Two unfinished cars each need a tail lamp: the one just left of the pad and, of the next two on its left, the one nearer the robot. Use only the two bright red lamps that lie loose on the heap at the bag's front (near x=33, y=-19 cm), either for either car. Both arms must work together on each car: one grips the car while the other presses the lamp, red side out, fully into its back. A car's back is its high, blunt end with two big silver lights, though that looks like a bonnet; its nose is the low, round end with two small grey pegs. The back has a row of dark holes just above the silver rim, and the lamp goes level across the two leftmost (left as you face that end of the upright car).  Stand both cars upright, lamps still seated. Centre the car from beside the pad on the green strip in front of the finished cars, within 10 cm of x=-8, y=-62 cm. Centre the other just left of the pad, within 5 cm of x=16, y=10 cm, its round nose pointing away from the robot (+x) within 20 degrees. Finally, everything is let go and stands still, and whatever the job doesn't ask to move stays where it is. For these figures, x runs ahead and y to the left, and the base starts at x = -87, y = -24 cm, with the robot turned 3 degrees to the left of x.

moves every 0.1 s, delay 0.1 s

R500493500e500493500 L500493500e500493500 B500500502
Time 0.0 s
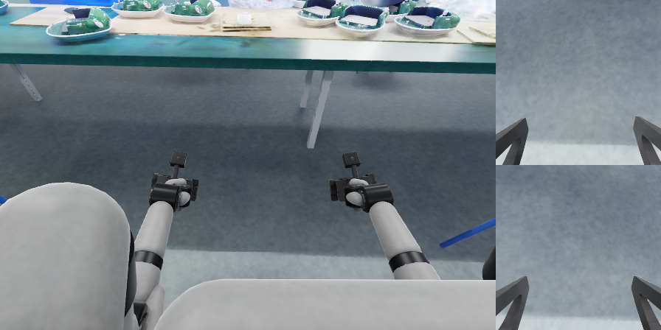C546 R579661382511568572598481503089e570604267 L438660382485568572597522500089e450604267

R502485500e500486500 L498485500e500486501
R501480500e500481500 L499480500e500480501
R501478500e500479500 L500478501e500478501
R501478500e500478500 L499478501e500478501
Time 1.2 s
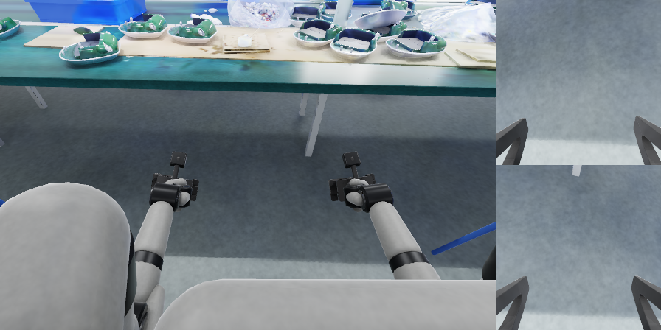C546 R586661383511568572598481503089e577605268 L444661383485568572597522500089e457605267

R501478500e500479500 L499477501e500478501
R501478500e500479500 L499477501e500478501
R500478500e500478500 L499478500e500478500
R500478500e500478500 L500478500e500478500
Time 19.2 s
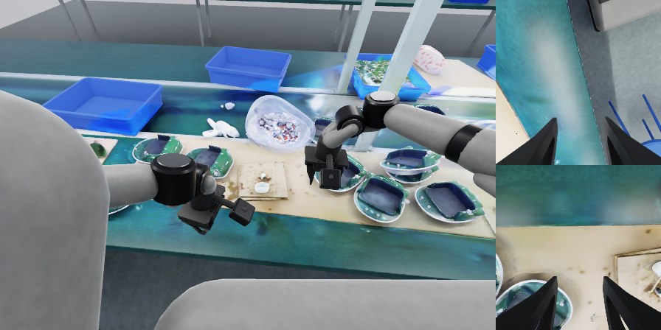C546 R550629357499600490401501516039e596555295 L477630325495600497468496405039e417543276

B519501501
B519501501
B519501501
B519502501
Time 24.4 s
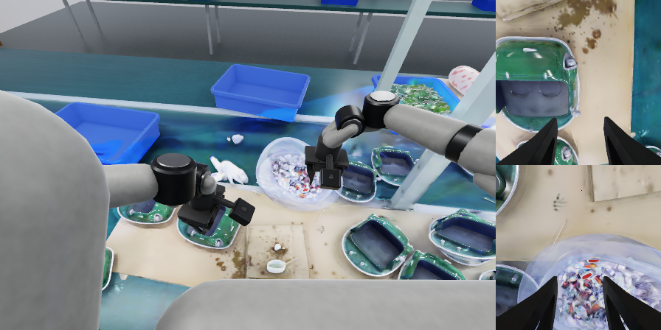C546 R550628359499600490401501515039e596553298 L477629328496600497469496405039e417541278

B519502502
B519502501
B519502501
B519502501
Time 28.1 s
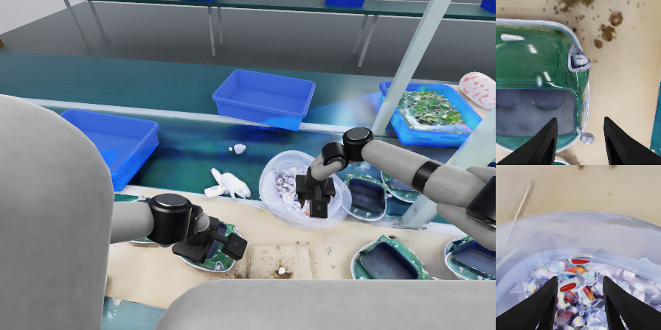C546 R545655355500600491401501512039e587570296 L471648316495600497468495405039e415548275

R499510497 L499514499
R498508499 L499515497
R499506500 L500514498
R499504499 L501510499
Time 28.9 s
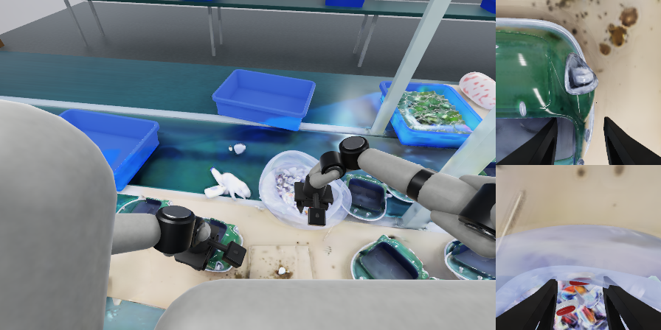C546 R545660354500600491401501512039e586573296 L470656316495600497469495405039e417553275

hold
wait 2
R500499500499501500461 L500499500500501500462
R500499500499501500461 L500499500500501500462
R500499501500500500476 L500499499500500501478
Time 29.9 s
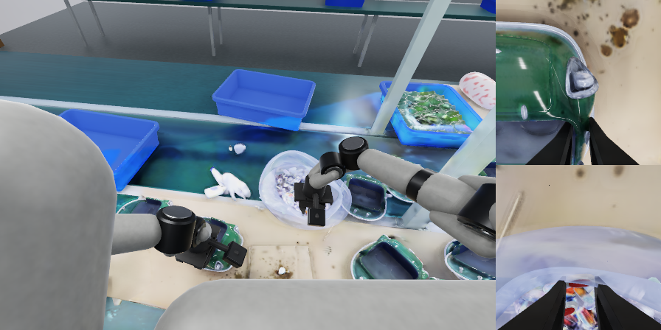C546 R545661353500600491401501512024e586573296 L471656316495600497468496405013e417553275

R500491502 L499488500
R500482503 L501477500
R501474504 L500469502
R504466504500501499490 L503466504500497498490
R504464501499503500490 L506466505499494496490
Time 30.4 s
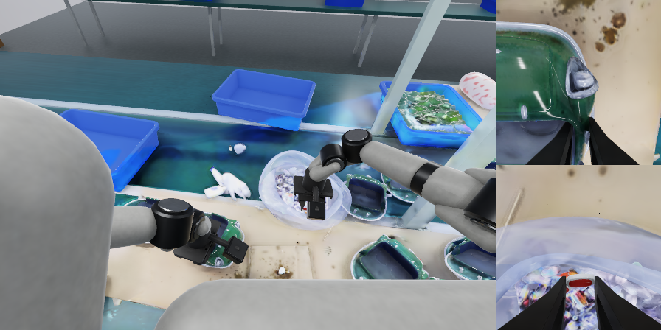C546 R543651355497599490401499513024e589569296 L472646316496600497468496405013e415548275

R502467497497507503490 L513472509498490492490
R501471493495510505490 L519479513498488490490
R498481486492515509490 L522487512498487488490
R496488483490520511490 L525492508497487487490e502506506
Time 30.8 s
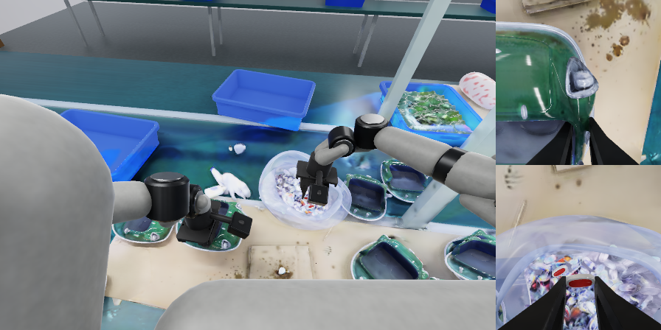C546 R540639353485598486404490528024e595563294 L477638320510599494484495401013e414546274

R494492480488522513490 L523494507498490489490e503504507
R493496476487522514490 L517494510499492492490
R491496477488523515490 L507494511501495497490
R491495478488523515490 L502498503
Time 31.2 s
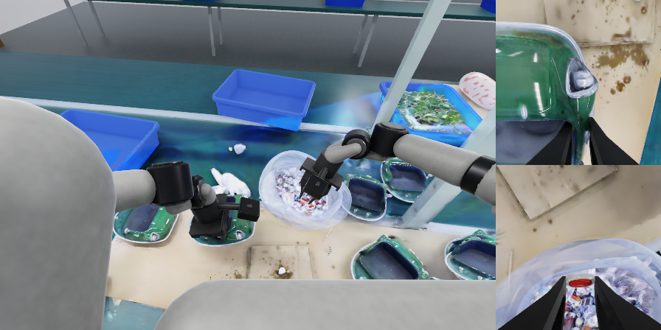C546 R537635348464591480419480555024e601562288 L484636322522597492494494400013e415548276

R491495477488522515490
R491496477488522515490
R492496477488523514490
R492495478487523514490 Le502492503
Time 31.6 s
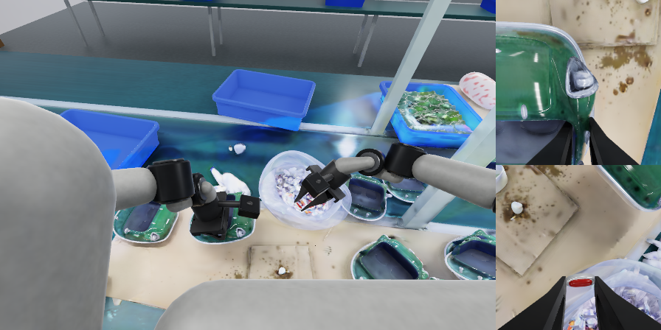C546 R531632341438577483447475581024e608561280 L485636323522597493495494400013e415548276

R491494478487523515490 Le502491504
R491495479488523515490 L501496503
R491495478488523515490 L502495506
R492495478487523514490 L501499501
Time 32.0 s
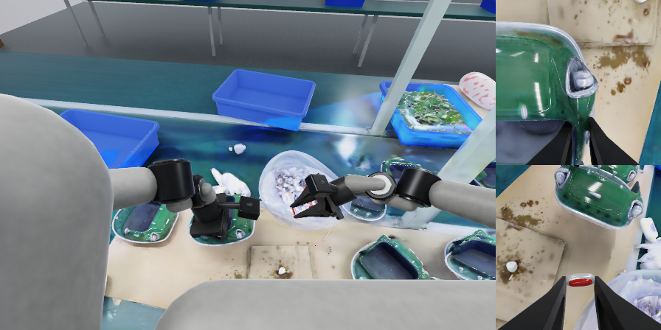C546 R526628333417556499487482597024e614558271 L484636322522597492496493400013e415547277

R491495479487522514490 L500499500
R491495480487522514490
R489498483489519513490
R487500485491516511490
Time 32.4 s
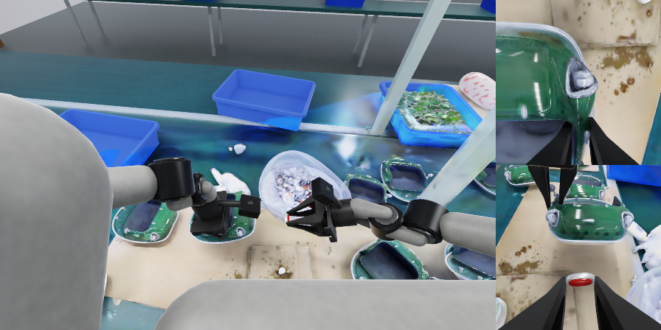C546 R521626327410540518519498598024e616559265 L485636323522597493495494400013e416546277

R483502492494511507490
R480504496496506505490 Le502493503
R481505501498503503490 Le502492503
R483506501 L500498502
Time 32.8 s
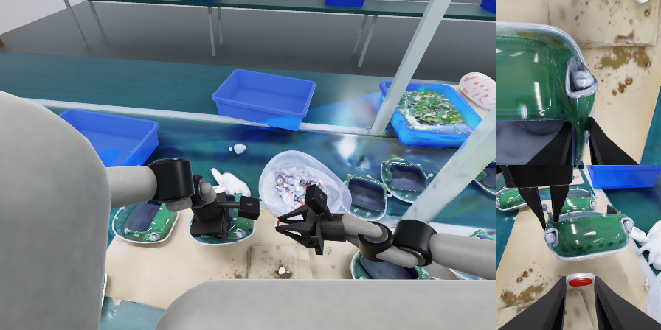C546 R514626326409533526529505596024e615563264 L484636322522597492495493400013e416545277

R491506500 L501498503
R496503498
R500502497
R500502497
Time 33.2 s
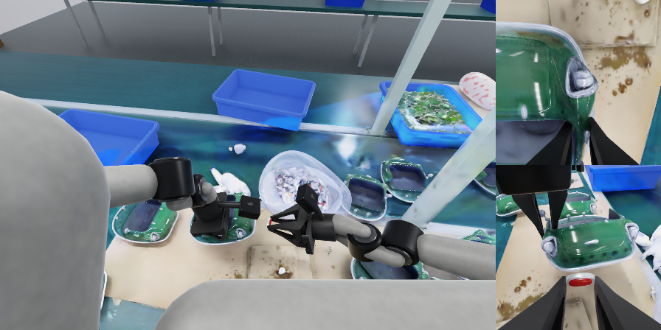C546 R512627326409533526530506595024e613566265 L485636322522597493495494400013e416545278

R500502497
R500502497
R500501497
hold
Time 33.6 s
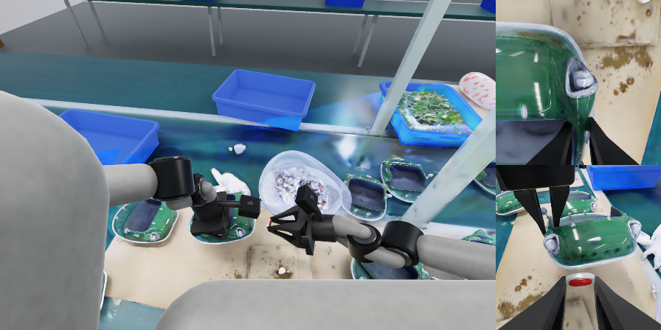C546 R512628326409533526530506595024e613566264 L485636323522597493495494400013e416545278

hold
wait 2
R499501499500501501490
R497502497500502502490
R495502498
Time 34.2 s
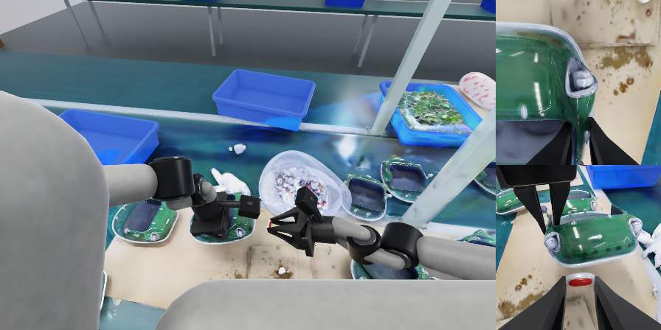C546 R512629325410534527531506595024e613567264 L485636323522597493495494400013e416545278

R492500501
R492499504
R492499504
R493502503
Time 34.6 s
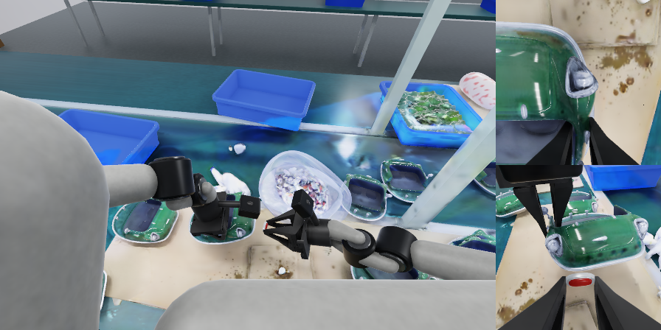C546 R510630325409532527531506595024e612569264 L485636323522597493495494400013e416545278

R493502503
R495500502
R497498502
R499498502
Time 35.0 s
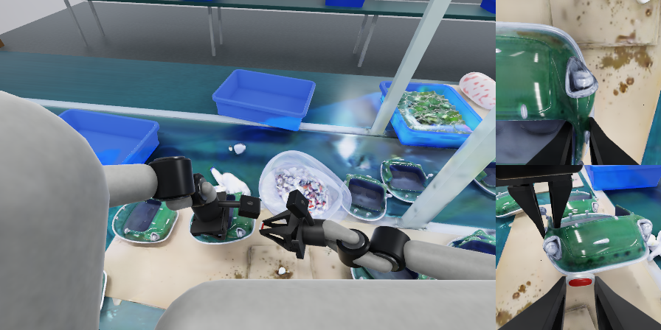C546 R508631326409532528531506595024e611571265 L485636323522597493495494400013e416545278

R499498502
R499498501
R500498501
R500498501
R500498501
R500498501
R500498501
R500498501
hold
R498499502
R496500503
R495501502
R495502502
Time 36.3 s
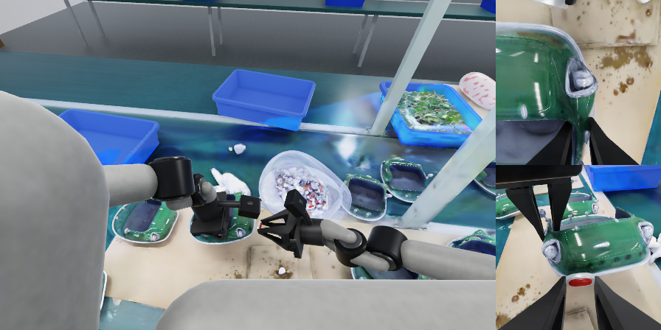C546 R506631326409532528531507595024e610572265 L485636323522597493495494400013e416545278

R495503502
R495503502
R495502502
R495502502
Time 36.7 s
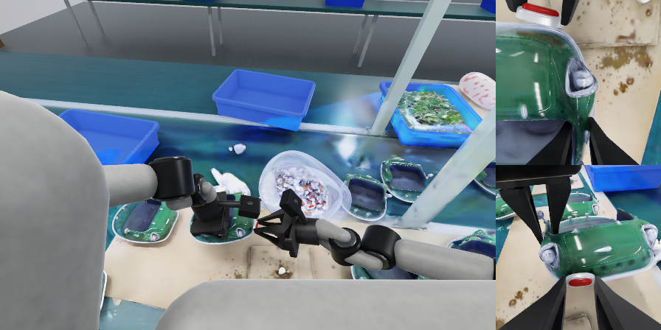C546 R504632327409532527531507595024e608574266 L485636323522597493495494400013e416545278

R494502502
R494503502
R494502502
R494501501 L501498499
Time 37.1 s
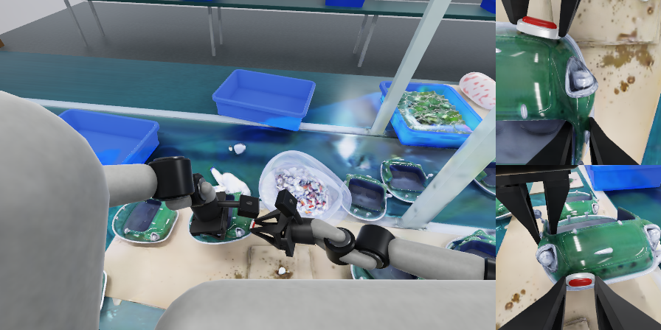C546 R502633328409532527531506595024e607576267 L484636323522597493496494400013e416545278

R496500501 L502498499
R497500500 L502498499
L503498499
L503498499
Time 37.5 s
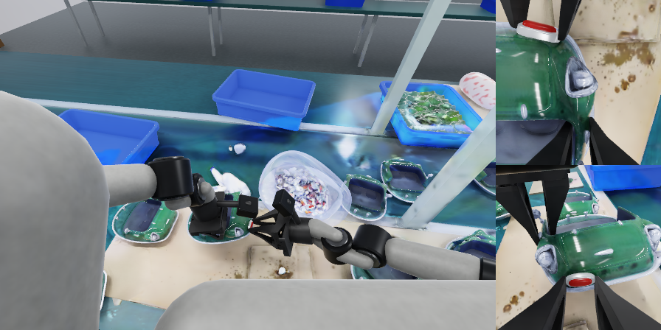C546 R501633328409532528531506595024e606577267 L483636323521598493496494400013e416544278

L503498499
L503498499
L503498499
L503498499
L503498499
L503498499
L503498499
L503498499
L503498499
R499499499500500500514 L503498499
R499499499500500500512 L503498499
R499499499500500500511 L503498499
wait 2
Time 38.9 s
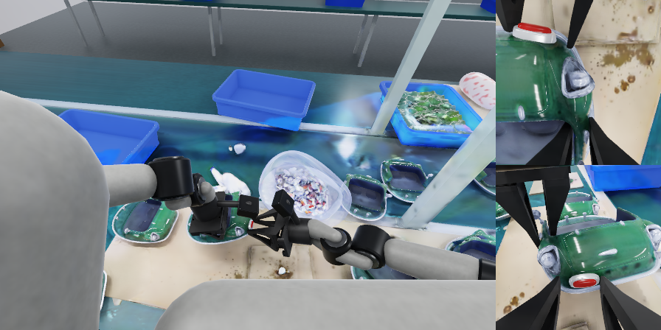C546 R501633328409532528531506595034e606577267 L484636323521597493496494400013e416544278

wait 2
R506497499
R512495497
R519490496500500499505
R524488497499499499505 L497501501
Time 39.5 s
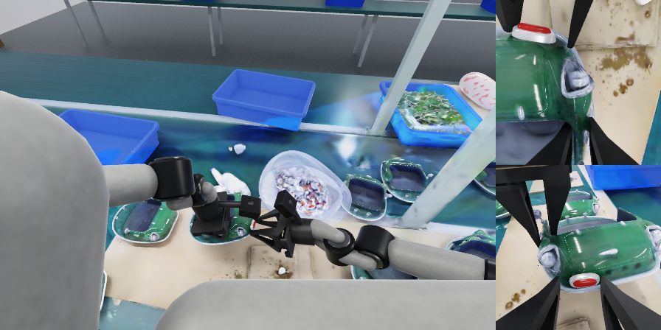C546 R504633327410533528531506595036e608574267 L487635322524597493494494400013e416545278

R521484507499496496506 L491502502
R516482515500493492500 L490503502500498502490
R504479530501489486500 L492502501
R495478539500487482500 L494502501
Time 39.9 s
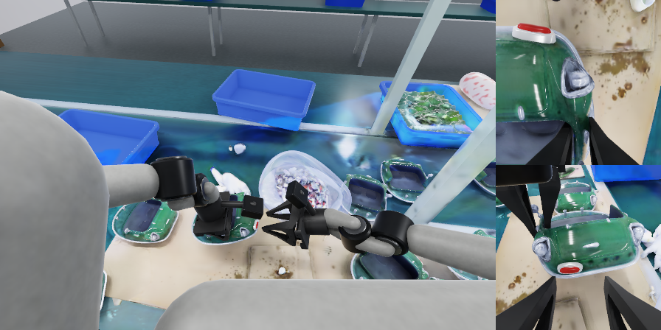C546 R510629330412543521526504597041e610567269 L487635322524597493494494400013e416545278

R482475542500488480500 L496501501
R473476538499490478500 L498500500
R466481528499493476500
R462486519499495476500
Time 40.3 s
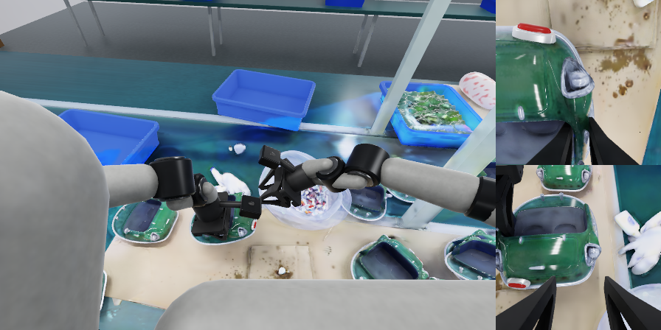C546 R505624346429570510514501599041e602562286 L486636322523597493494494400013e416545278

R462493510499496479500
R465499508500498482500
R470507503500499486500e456501523
R473511500500499489500
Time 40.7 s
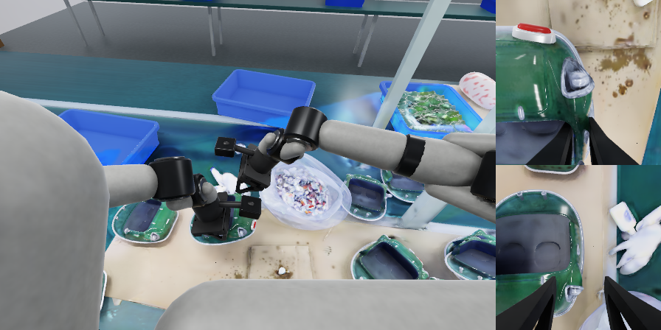C546 R492624352453588508512498599041e583560301 L485636322523597493495494400013e416545278

R480513499500499492500
R484512498500499493500
R492505500500499496500
R496499499
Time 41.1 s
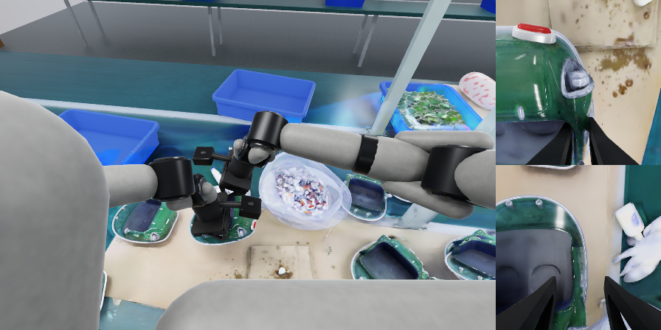C546 R485629351464593507512497599041e571562306 L485636322523597493495494400013e416545278

R501498501
R502499501
R502499501
R502499501
hold
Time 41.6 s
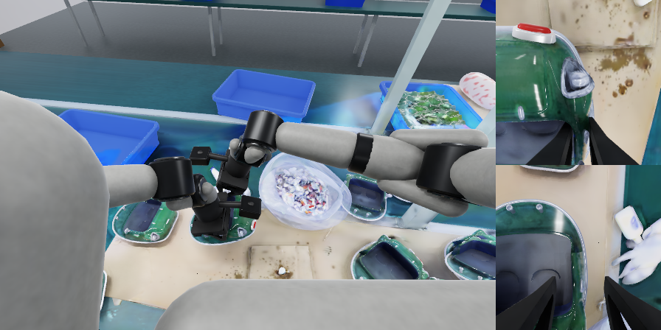C546 R484629352464593508511496599041e570562306 L485636322523597493495494400013e416545278

hold
hold
hold
hold
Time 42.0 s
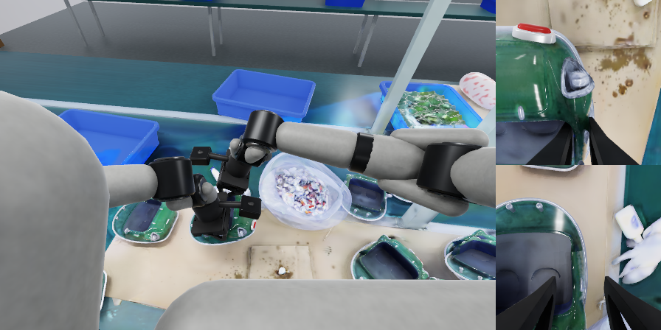C546 R484629352464593507511496599041e570562306 L485636322523597493495494400013e416545278

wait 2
R499505499500499500500
R498511498499498499500
R495516498498498498500
R491515498
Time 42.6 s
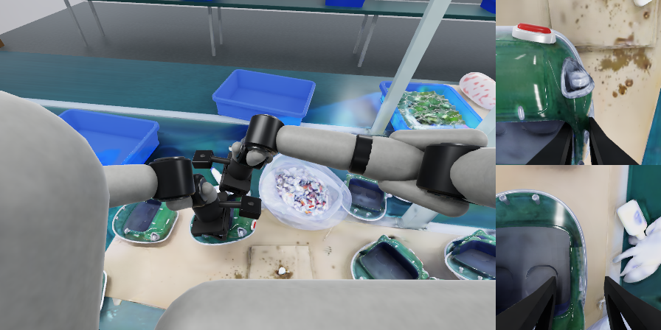C546 R486633352466594506510497599041e569562306 L485636322523597493495494400013e416545278

R488510497
R490511497
R493506498500499501460
R495501498500499501460
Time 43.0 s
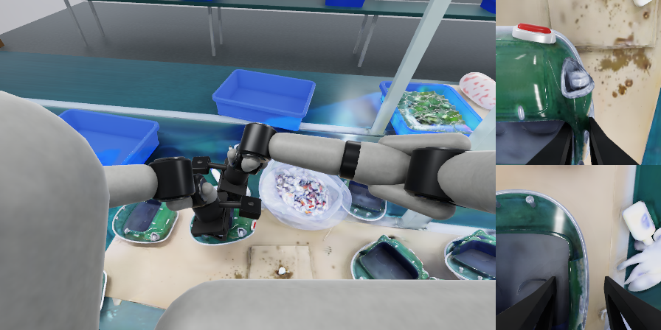C546 R483637352467594505509498600034e566564306 L485636322523597493495494400013e416545278

R496499499500499501473
R498498500500500500486
R498498500500500500487
R499499500500500500487
